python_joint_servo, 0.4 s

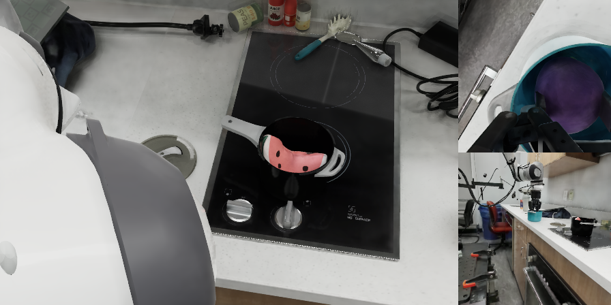R joints 20 21 11 -108 -5 128 91, 537 317 58, -2 0 -100, 84 54 -2, 52. Camera 70 -61 755, 63 14 -76, 18 -98 -3
arm.servo_j([0.357, 0.375, 0.189, -1.889, -0.087, 2.241, 1.593])
arm.gripper.move(0.052)

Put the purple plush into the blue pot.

arm.servo_j([0.361, 0.380, 0.186, -1.903, -0.093, 2.279, 1.606])
arm.gripper.move(0.012)
